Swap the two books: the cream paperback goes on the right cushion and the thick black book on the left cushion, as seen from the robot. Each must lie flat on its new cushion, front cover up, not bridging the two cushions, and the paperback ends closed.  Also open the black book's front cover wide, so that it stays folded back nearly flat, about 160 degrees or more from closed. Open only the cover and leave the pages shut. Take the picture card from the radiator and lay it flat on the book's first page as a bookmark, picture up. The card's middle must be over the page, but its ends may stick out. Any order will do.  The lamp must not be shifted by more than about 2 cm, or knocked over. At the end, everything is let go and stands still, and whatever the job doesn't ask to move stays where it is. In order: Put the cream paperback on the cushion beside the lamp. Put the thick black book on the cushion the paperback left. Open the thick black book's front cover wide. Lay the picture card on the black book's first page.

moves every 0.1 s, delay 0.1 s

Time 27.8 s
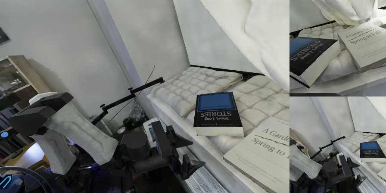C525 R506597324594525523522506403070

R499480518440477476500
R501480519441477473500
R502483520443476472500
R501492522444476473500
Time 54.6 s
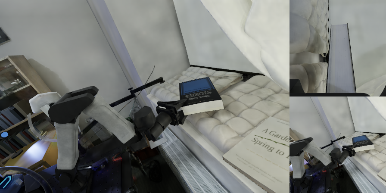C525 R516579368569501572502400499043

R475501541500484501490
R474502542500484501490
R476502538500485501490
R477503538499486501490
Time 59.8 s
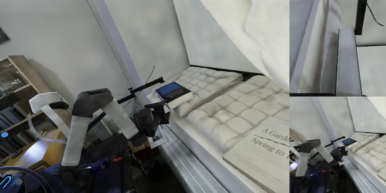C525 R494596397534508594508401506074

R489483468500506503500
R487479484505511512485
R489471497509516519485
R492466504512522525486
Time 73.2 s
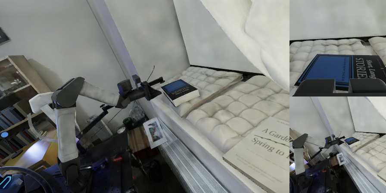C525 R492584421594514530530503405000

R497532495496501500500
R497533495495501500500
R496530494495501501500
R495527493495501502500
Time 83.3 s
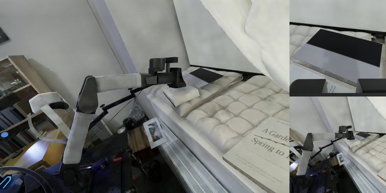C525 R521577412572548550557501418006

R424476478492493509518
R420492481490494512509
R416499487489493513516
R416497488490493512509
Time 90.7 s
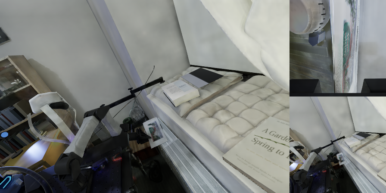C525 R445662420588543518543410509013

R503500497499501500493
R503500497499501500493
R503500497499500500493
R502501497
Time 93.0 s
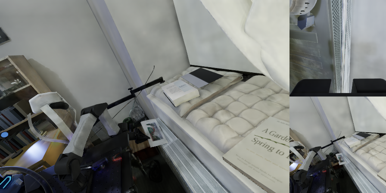C525 R445655415589542516541409511003

R500479514504500496500
R500479514504500496500
R500479513504500496497
R501481512504501497497
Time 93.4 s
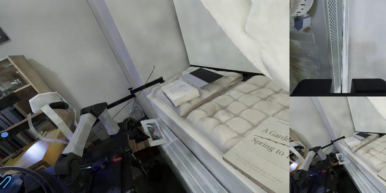C525 R445653415590541516540409511002

R500486510503501497498
R499492506502501498498
R498496503
R499498503
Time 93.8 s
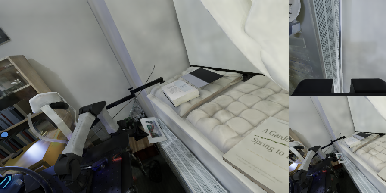C525 R446650417590539516538408509002

R500498503
R501499503
R500499503
hold
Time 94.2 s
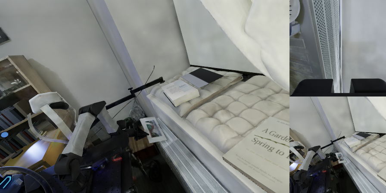C525 R445650418591539516538408509002

hold
hold
R503490507499496506498
R506480514497491513498
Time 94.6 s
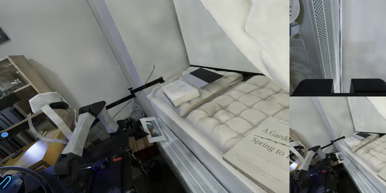C525 R445650418590540516538408511002

R510472514496488521498
R514471511495487526498
R522480493493490530498
R525490481492492533498
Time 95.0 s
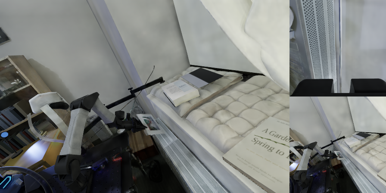C525 R449635423578559521556420520002

R526492467490494532498
R526487460490495529498
R520476460493496522498
R515467462495498517498
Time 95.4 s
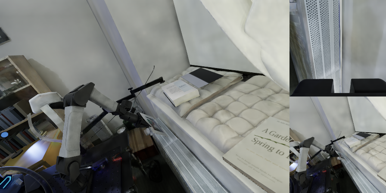C525 R459627408557582510577443529002

R506462460497501512498
R500463455497504510498
R495464451498506508498
R492464450499508506498
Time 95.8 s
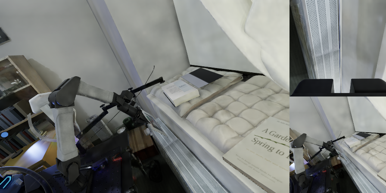C525 R461610396550587505583451527002

R491461455505510503498
R491458460510512500498
R495458472517513496498
R498461481521514493498
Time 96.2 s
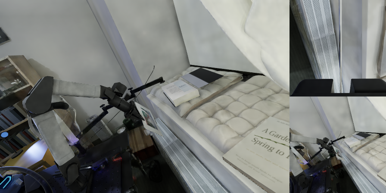C525 R459590384554584508583446513002

R503471489522512490498
R507478492522510488498
R517484497517507484498
R526486500512505481498
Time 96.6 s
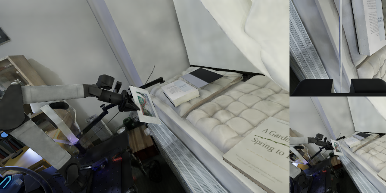C525 R463575386570566526571431487002

R538487500506505478498
R544488495499506477498
R552497492491509476498
R556513490484511477498
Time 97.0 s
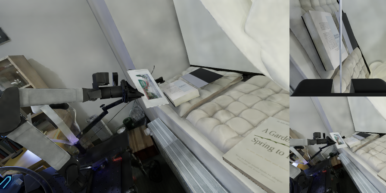C525 R477560391589533532543416468002

R555534490476510480498
R553542491471508481498
R543545494468505484498
R535543498468503486498
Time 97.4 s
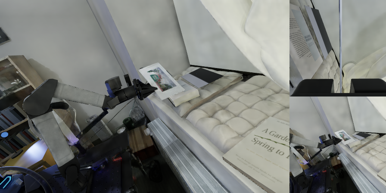C525 R494566392597510520515404477002

R525539502473502490498
R518537503479501493498
R512539502485501498498
R510542501489501501498
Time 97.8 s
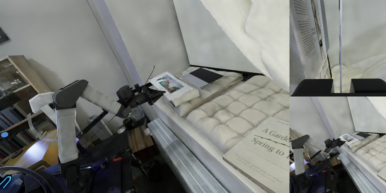C525 R500574395598501519502400494002

R508539499492501502498
R506536497494502502498
R505528496495502502498
R504523496495501502498
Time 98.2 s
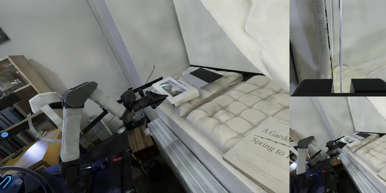C525 R501580395598502519502400497002

R504519496496501501498
R504519496496501501498
R504521496496501502498
R503522496495501503498
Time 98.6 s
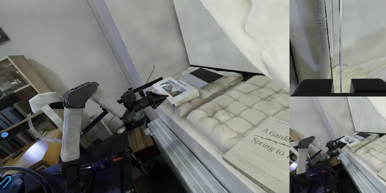C525 R501580396598501519501400497002

R503519496496501503498
R502510496
R502504496
R502501498
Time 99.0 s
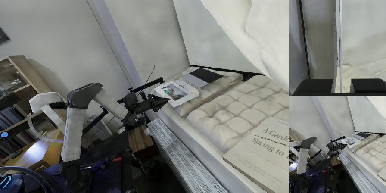C525 R501585395598504518504400501002

hold
hold
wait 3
R502502501
R504504501
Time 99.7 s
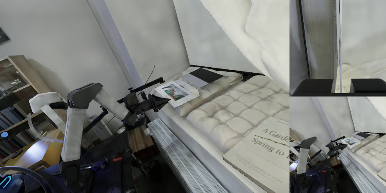C525 R502585395598504518504400501002

R504504501
R502502500500499500516
R501501500500499500516
R500501500500499500514
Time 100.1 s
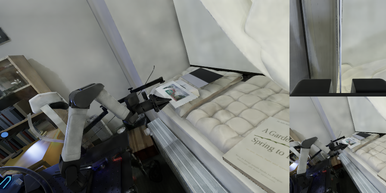C525 R503585394598504517504400501021

hold
hold
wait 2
R500502500
R500502500
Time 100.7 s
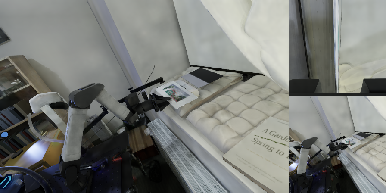C525 R503585394598503517503400500018

R499502500
hold
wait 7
R490501498
R481500496
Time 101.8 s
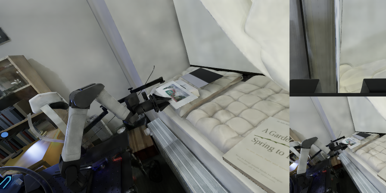C525 R502586394598504518503400501018

R474497496
R471489498
R471475501504500502514
R474461501507500504514
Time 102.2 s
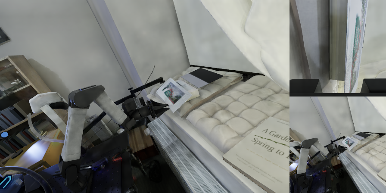C525 R494592391598511519510401507026

R478448500512500508526
R479444500516499510519
R479444500519499512531
R479447503520498513519
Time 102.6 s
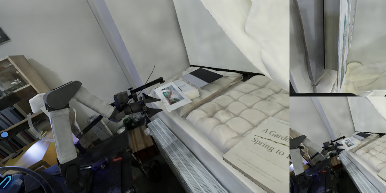C525 R487581388595527518526404506064

R485460507518498507509
R494467513517498500500
R498475514512498498500
R498479511509498498500
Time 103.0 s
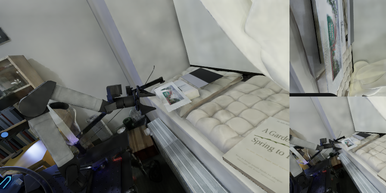C525 R483577388592533521534406497074

R499478511507499498500
R499477510507499497500
R500478509506499497500
R500483505505500497500
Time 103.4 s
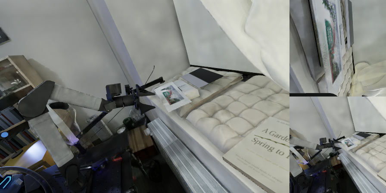C525 R483573390592531524534406493074

R500491502
hold
hold
hold
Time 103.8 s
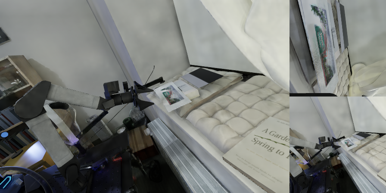C525 R483571391592529524532406491074

hold
hold
hold
R500502499
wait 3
R499514506496501494500
R498527514493502488500
R495540511488502491500
R494560506480504494500
R498554503481506492500
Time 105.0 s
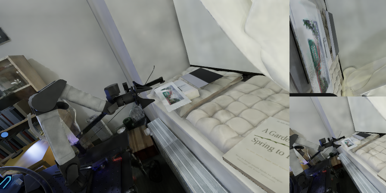C525 R483574398596512525515402487074

R499544502482506493500
R506534502484505495490
R513518503490505495490
R515510503493504496500
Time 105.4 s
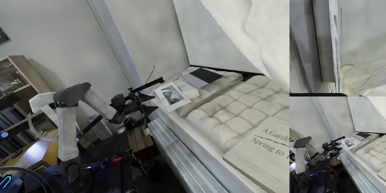C525 R484584400598507520508400496064

R514510501494503498500
R513512499495503499495
R514513497495502499500
R513513495496503500500
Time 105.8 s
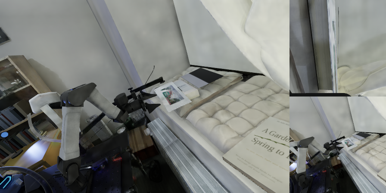C525 R487583404598502519503400497059

R514513493495502501500
R514511494496502501500
R514512494496501501500
R512514495495501502500
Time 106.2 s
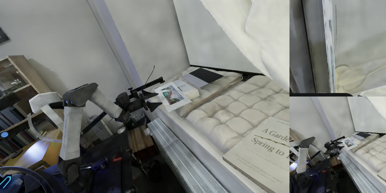C525 R490582403599500516501400496059

R509516495494501502500
R507516496495500502500
R506516495495500502500
R506515495495500502500
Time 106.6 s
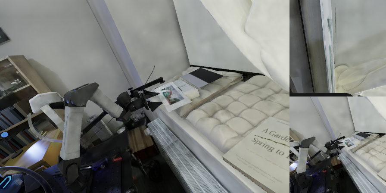C525 R490582403599501516501400497059

R506515495495500502500
R505513496496500502500
R503507499
R501502501
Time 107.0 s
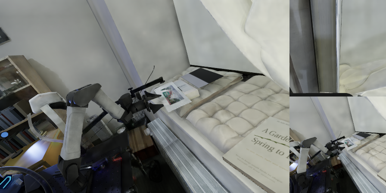C525 R492586402599503515503400501059

hold
hold
hold
hold
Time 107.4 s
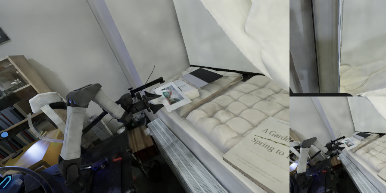C525 R492586402599503516503400501059

R500500500500500500460
R500500500500500500460
R500500500500500500460
R500500500500500500477
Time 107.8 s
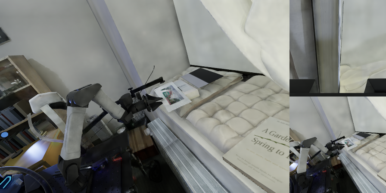C525 R492586402599503516503400501013

hold
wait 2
R506500500
R511500501
R514501501500499500498
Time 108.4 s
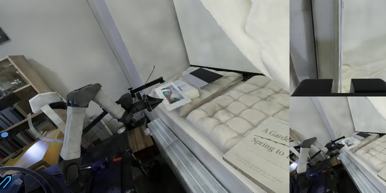C525 R493586402599503516503400501002

R513502501
R511502501
R507502502
R506502501500498500498
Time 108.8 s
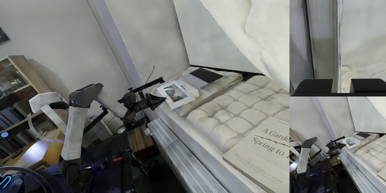C525 R497586403599503516503400501002

R507502501
R509502501
R508502502
R505501501
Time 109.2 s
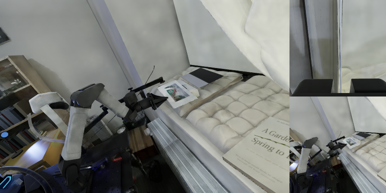C525 R500586403598503518503400500002

R502501501
hold
hold
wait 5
R500501500499499501540
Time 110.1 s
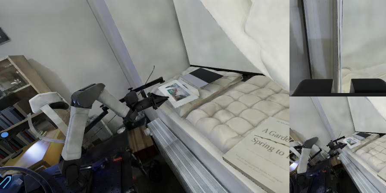C525 R500586403598503518503400500002

R500502500499499501540
R500500500500500500540
R500499499501500500520
hold
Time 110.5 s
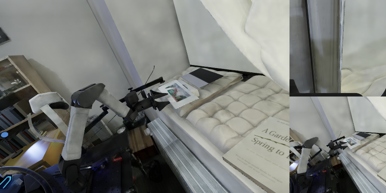C525 R501587403598504519504400502050

hold
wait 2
R490500498
R482500497
R474501496
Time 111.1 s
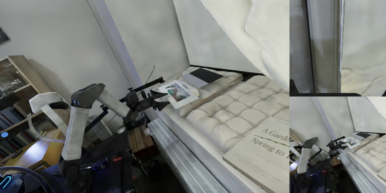C525 R500587403598504519504400502051

R469498497
R467492500
R470486501503501498500
R477482500504501497500
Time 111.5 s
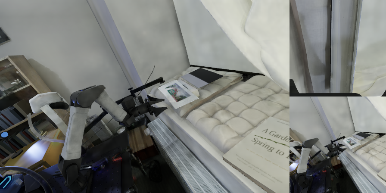C525 R491593401598507520506400506051

R481478498504502498523
R483479498503501499523
R483479499503501500510
R484481500504501500500
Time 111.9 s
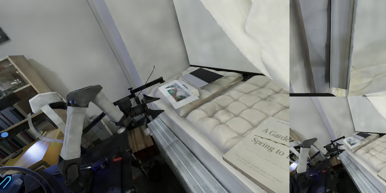C525 R488590400598507519506400506074

R484483500504501501500
R484484499503501501500
R485484499504500501500
R488484500504500500500
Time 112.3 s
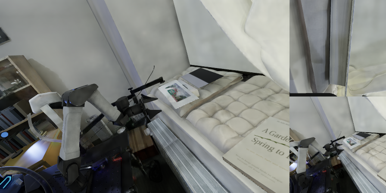C525 R485589400598510519509401506074

R490485501504501499500
R492487501504501498500
R492488501503501499500
R493488501503500499500
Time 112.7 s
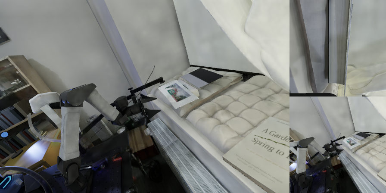C525 R484589400598510519509401505074

R493488501503500499500
R494488501503500499500
R496492500
R498498499
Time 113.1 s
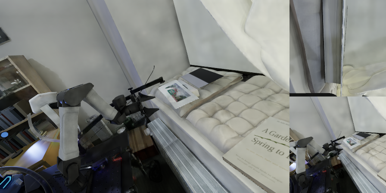C525 R483585401598508519508400502074

R499502499
R500502499
hold
hold
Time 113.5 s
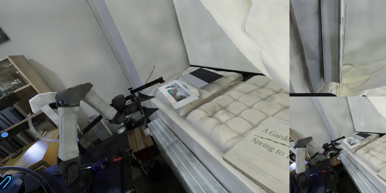C525 R482585400598509519509400502074

hold
hold
hold
hold
